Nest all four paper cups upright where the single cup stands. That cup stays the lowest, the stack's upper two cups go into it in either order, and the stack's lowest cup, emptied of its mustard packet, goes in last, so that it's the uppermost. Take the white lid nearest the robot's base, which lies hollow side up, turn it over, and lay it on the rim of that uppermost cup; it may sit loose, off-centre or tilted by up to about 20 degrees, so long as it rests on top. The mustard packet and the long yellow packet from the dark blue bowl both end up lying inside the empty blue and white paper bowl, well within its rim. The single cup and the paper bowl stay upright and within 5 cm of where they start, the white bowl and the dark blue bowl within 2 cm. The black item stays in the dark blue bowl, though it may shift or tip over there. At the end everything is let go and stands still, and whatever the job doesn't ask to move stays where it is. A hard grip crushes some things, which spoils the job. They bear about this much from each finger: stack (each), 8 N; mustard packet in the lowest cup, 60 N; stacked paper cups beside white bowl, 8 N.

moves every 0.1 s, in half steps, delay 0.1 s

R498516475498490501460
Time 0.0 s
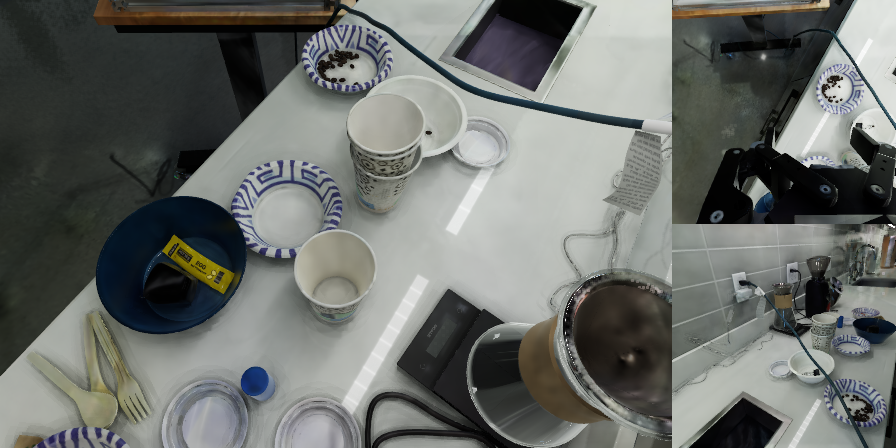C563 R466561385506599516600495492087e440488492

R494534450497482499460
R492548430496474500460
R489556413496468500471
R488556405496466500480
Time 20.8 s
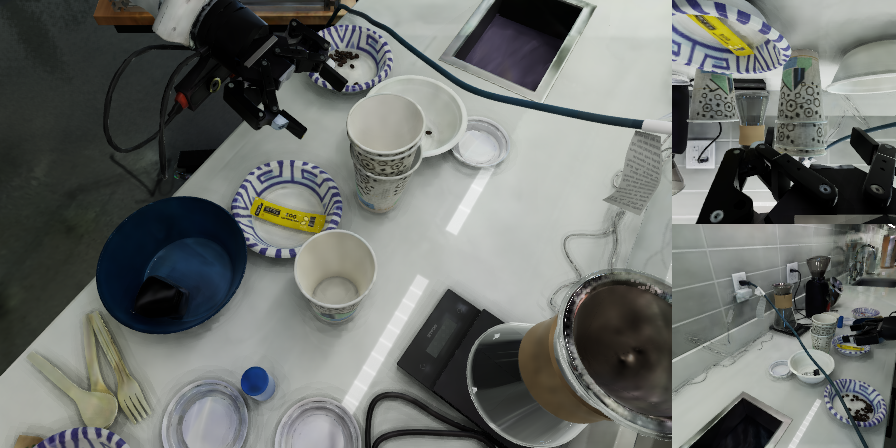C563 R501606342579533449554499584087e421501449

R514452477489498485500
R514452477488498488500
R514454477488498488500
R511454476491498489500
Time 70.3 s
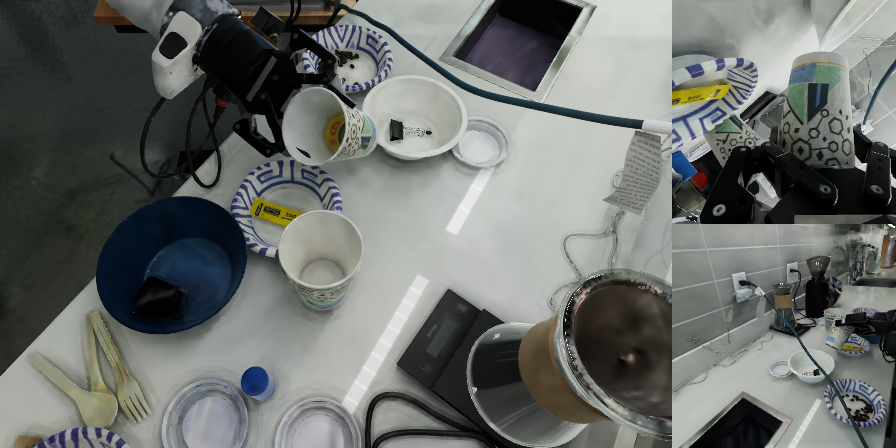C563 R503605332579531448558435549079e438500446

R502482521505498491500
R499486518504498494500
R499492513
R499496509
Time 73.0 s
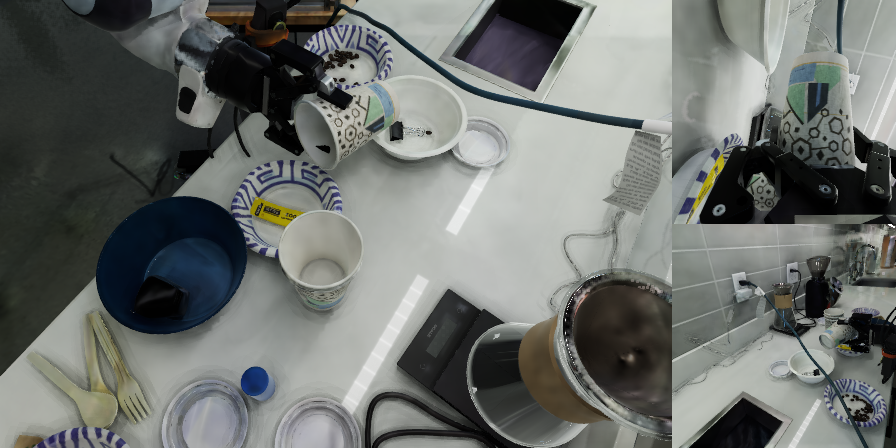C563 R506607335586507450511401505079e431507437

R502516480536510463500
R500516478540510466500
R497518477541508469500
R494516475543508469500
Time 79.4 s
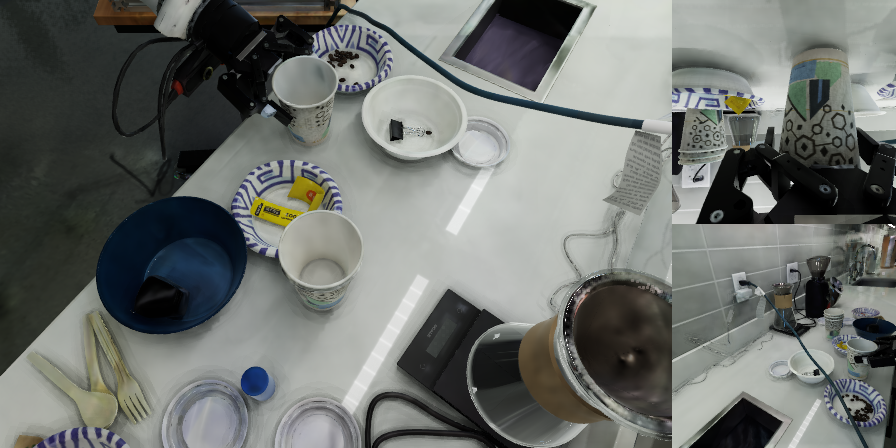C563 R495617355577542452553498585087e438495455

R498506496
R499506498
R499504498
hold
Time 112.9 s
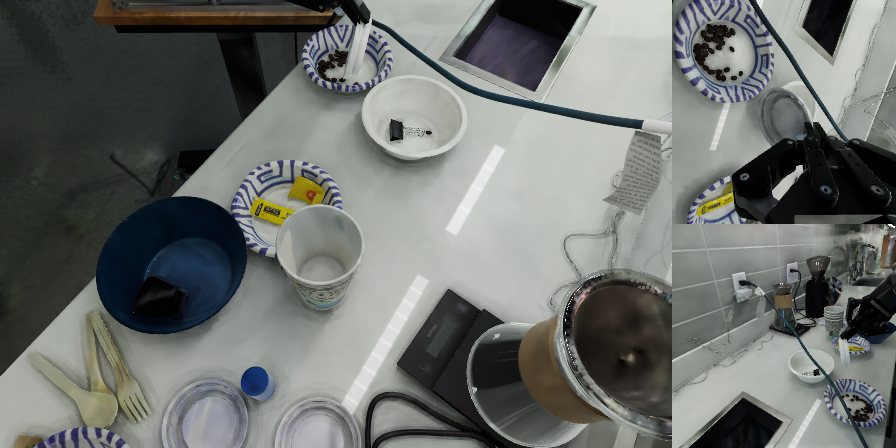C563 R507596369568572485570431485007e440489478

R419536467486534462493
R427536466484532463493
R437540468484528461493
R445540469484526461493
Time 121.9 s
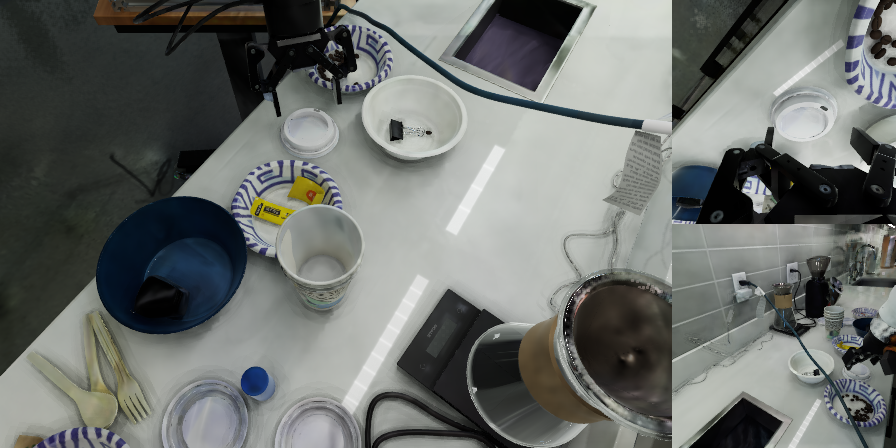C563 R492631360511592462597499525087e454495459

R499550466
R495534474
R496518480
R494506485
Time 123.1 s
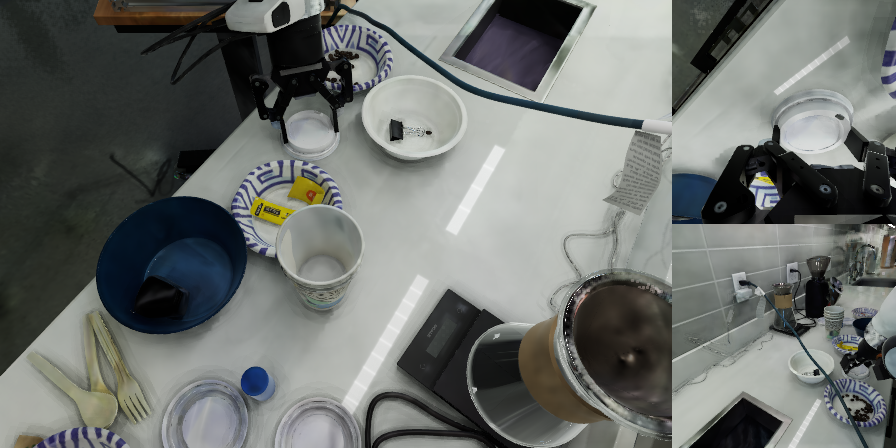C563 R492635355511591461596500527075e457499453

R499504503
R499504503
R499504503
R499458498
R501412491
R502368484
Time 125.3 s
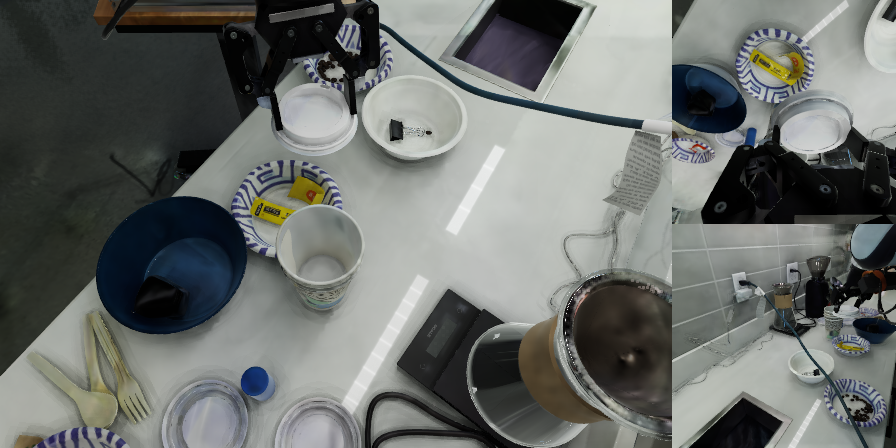C563 R496592323511591461596500527075e455497456

R504486412e514540435
R506486406e513546429
R507484399
R503484414
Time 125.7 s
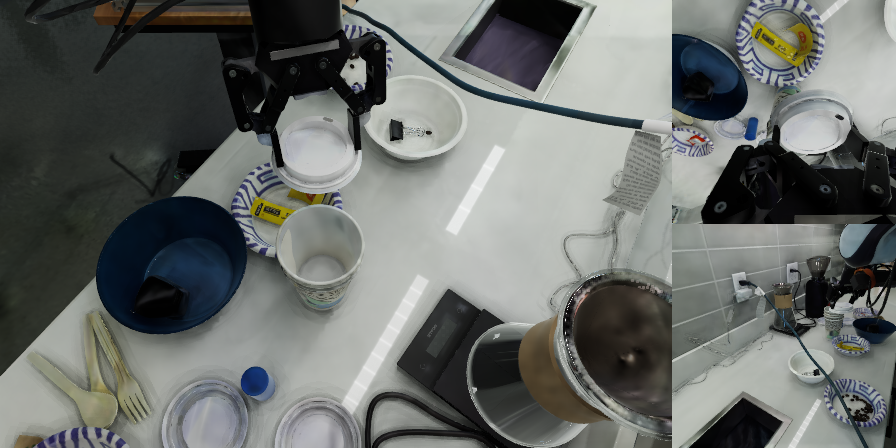C563 R497592310510591461596501527075e459503446

R504486422
R505486430
R504482438
R502480443
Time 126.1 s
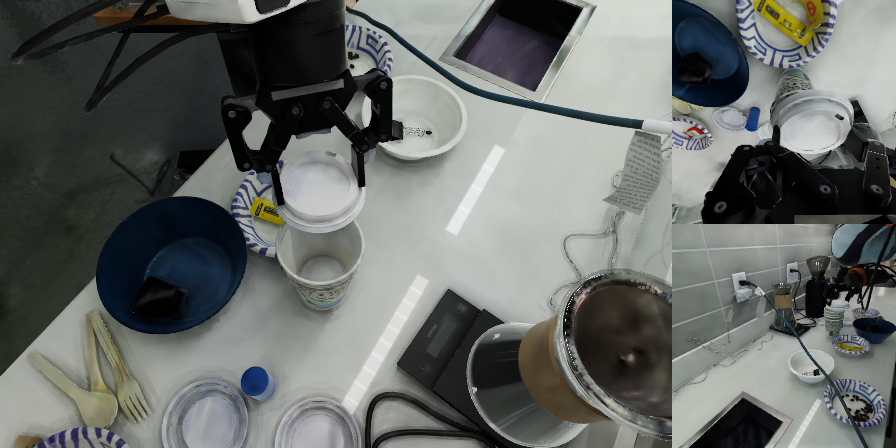C563 R499592302510591461596501527075e461508440

R500480450
R499480457
R498480464
R497480467
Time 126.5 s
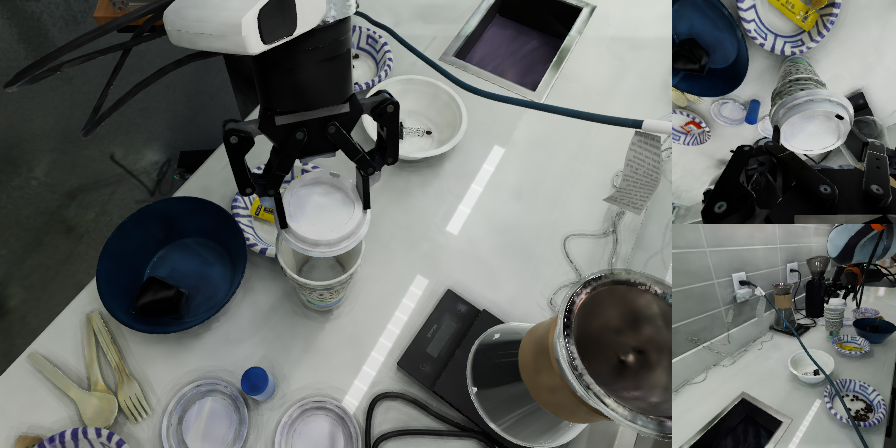C563 R499592297510591461596501527075e462512436

R496480469
R496480469
R494480475
R494480481
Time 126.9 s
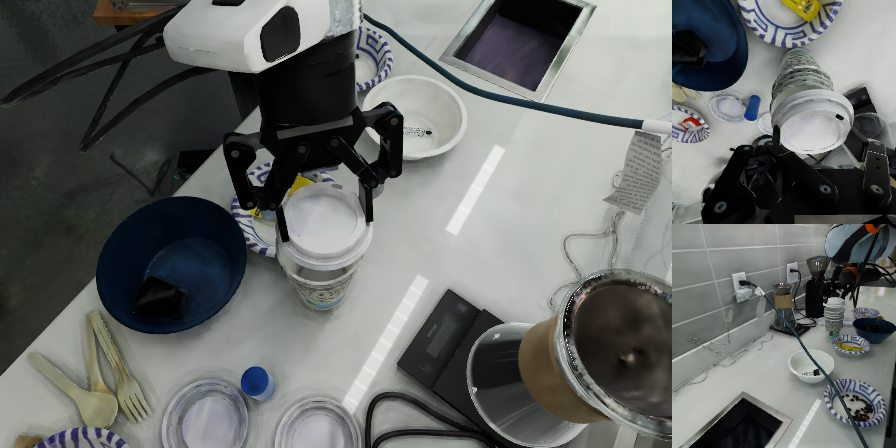C563 R500592294509591461596502527075e463514434

R492480486
R492480491
R492480492
R492480492
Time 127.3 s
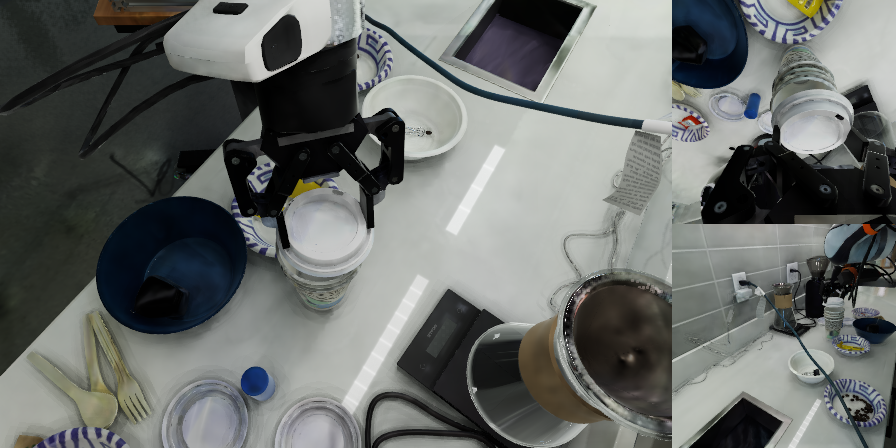C563 R500592293510591461596501527075e462515433

R491482495
R494488496
R497494499
hold
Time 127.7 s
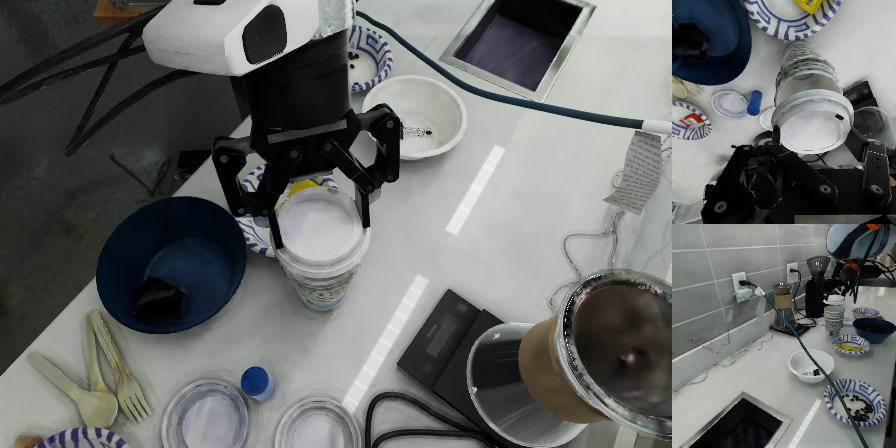C563 R499590292511591461596500526075e462516432

hold
hold
hold
hold
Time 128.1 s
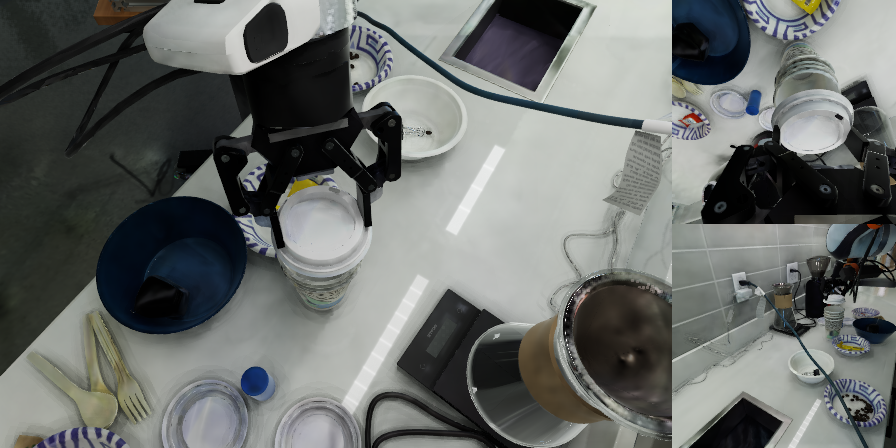C563 R499590292511592461596500527075e462516432

hold
R496516502
R497526503
R497534503
R496534502
R498530501
R499522498
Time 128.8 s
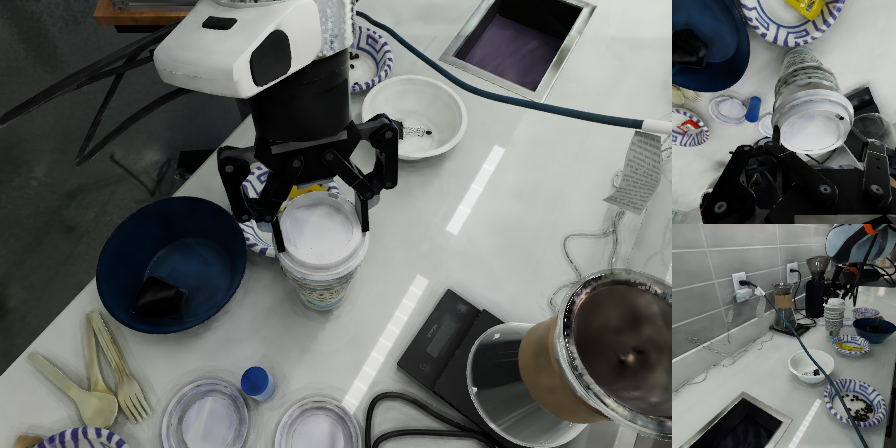C563 R499595293510592463596500527075e462517432

R500518496
R500518496
R501518497
R501516497
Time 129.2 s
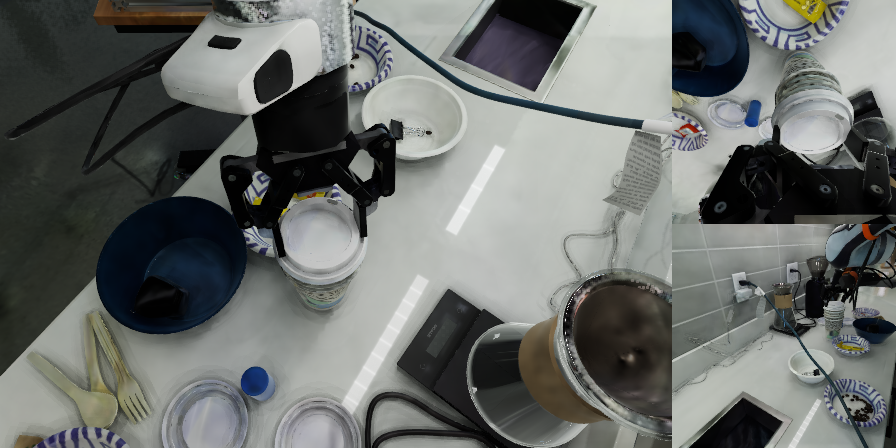C563 R499598293510593463596501527075e462517431

R501512497
R501506497
R501502497
hold
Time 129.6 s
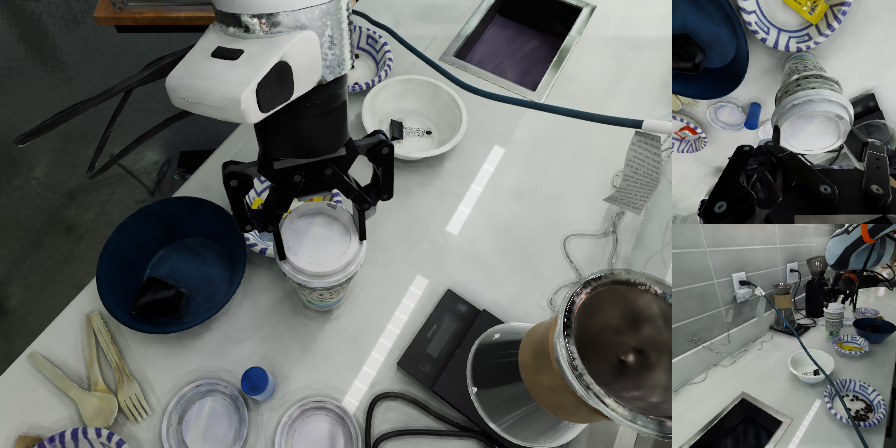C563 R499599293510592462596501526075e462518431

R502502499497500497514
R501500502499500498513
R502498504499500498513
R501496502499500498506
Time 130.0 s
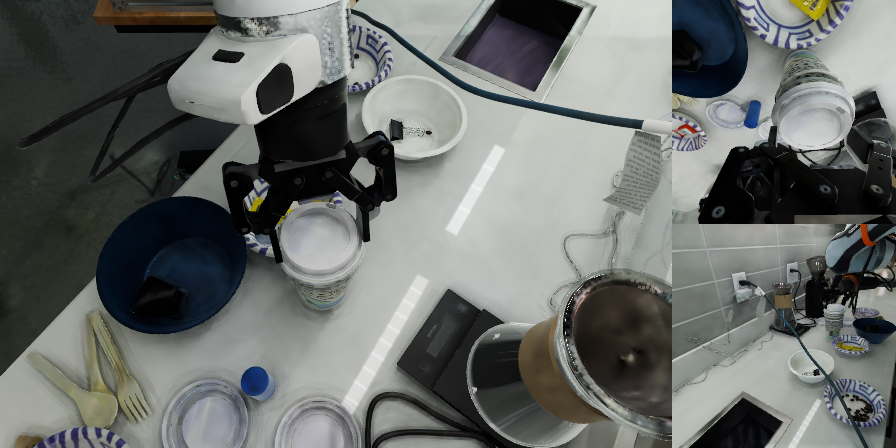C563 R499599292510592461596501526088e462518431

R500496504
R500496504
R500496504
R500496504
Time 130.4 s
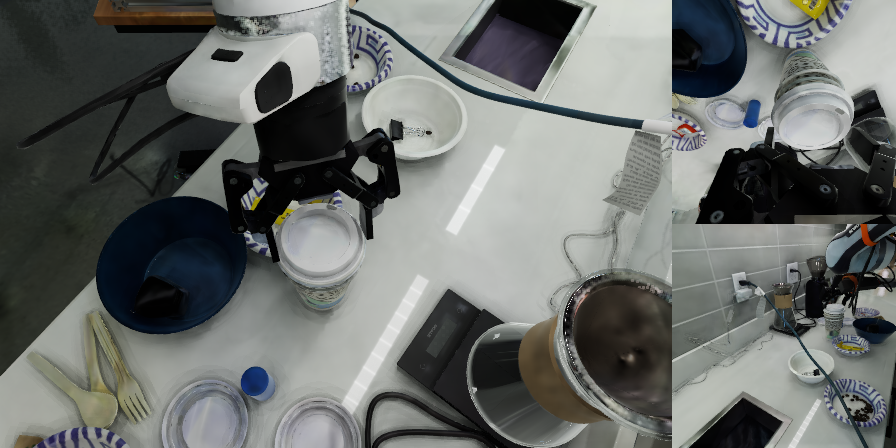C563 R499599292511591461596500526088e462517431

hold
hold
hold
hold
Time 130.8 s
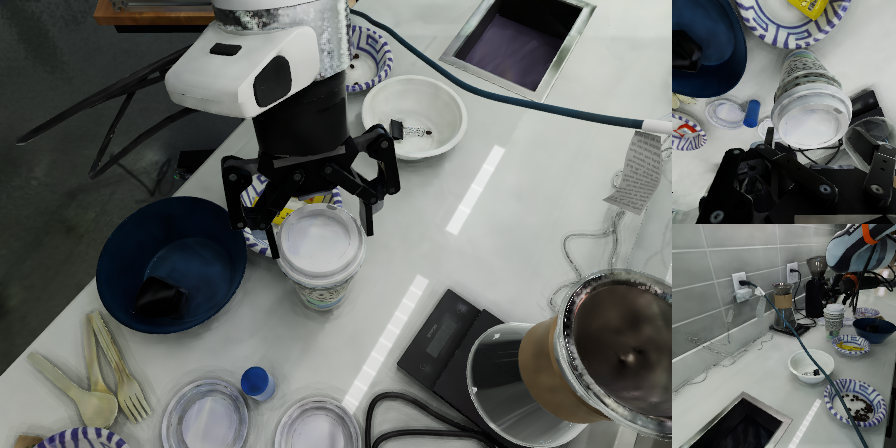C563 R499599293511591461596500526088e462516432

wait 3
R499480503
R497458508
R491434525
R486418545
R481412567
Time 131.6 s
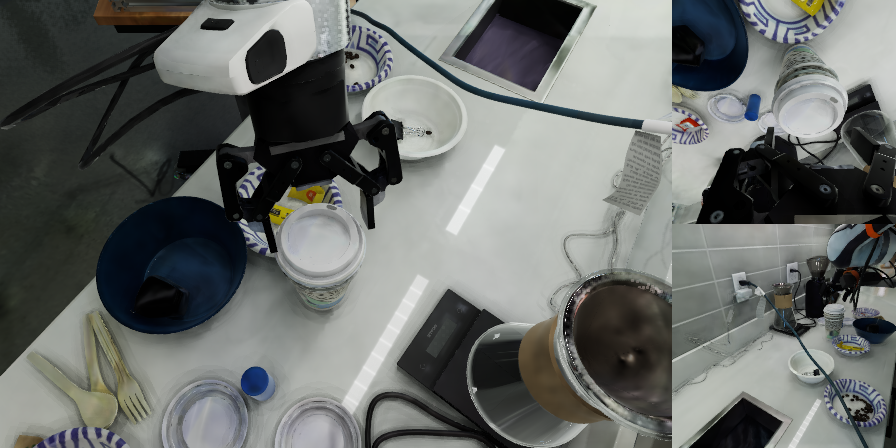C563 R498590294512590459596499526088e460512436

R478410581506498504500
R479438568505500507500
R482468549505500507500
R485496530505502507500
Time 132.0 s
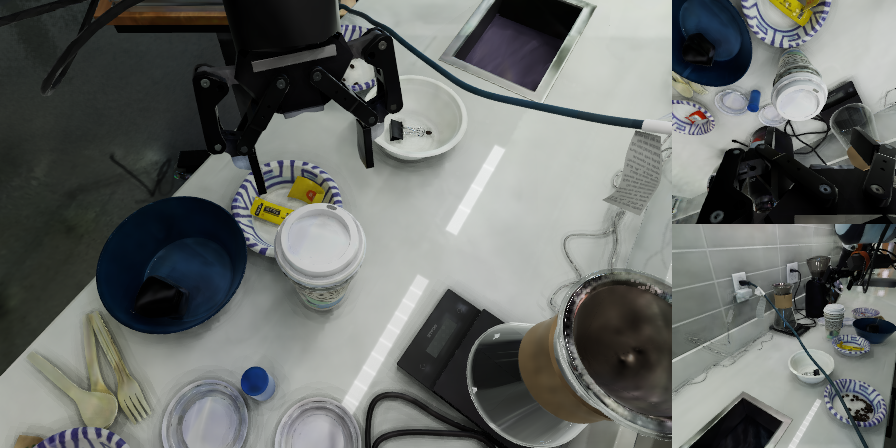C563 R497579302514590460596497528088e458506442

R485510515503502507500
R488512507503502507500
R489508505501502508500
R492502501501502506500
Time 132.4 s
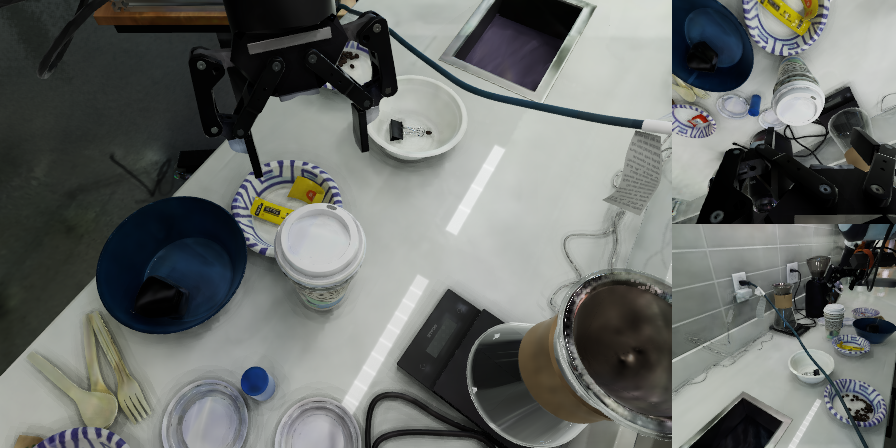C563 R496580304513591461596499528088e457505443

R494498501
R497498499
hold
hold
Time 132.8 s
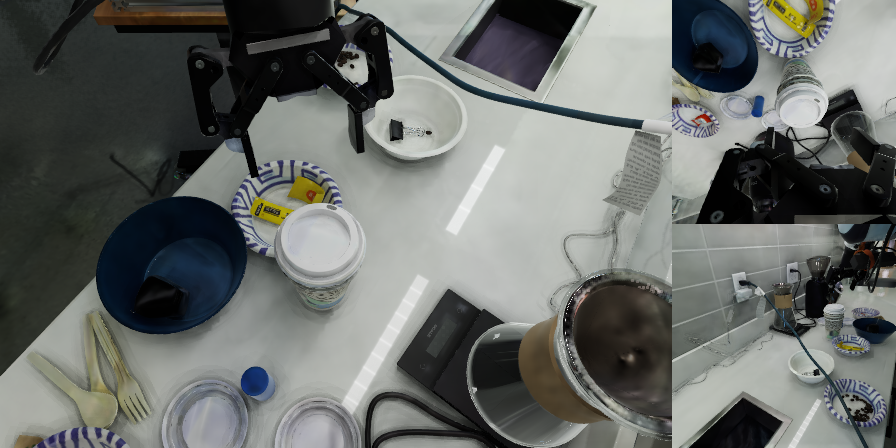C563 R496580304511591461596501528088e457505444

R501496497
R501496497
R501496497
R501498497
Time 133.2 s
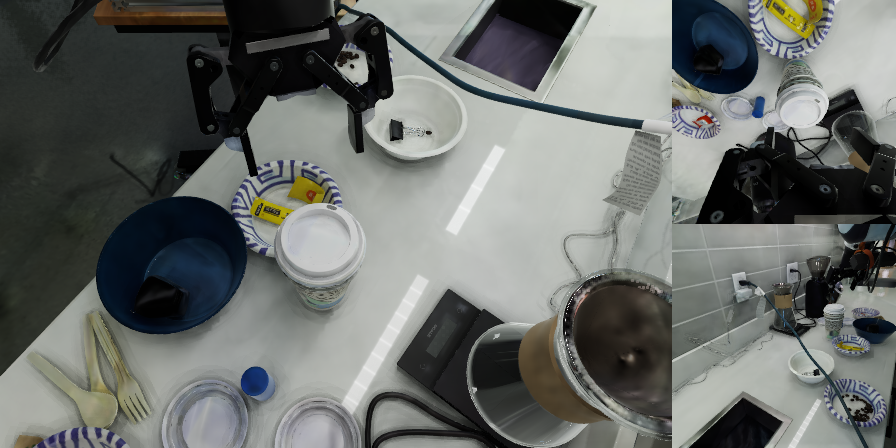C563 R496580304511591461596500527088e458505444

hold
hold
hold
hold
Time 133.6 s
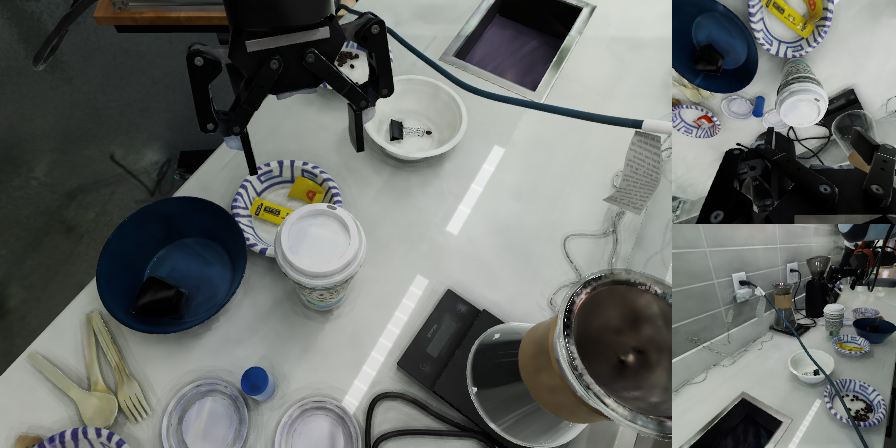C563 R496580304511591461596500527088e458504444

hold
hold
hold
hold
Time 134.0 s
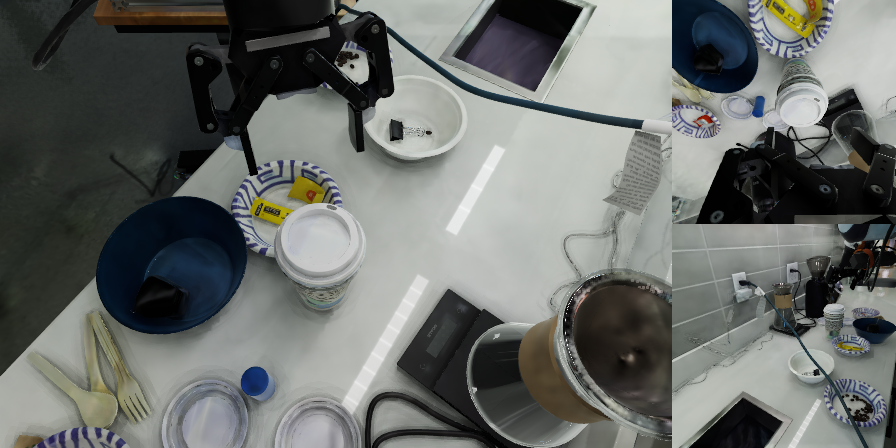C563 R496580304511591461596500527088e458504444

hold
hold
hold
hold
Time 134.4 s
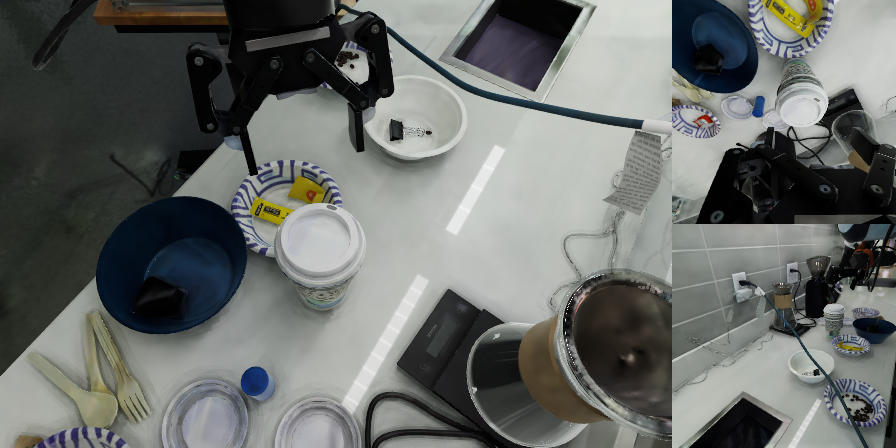C563 R496580304511591461596500527088e458504444

done
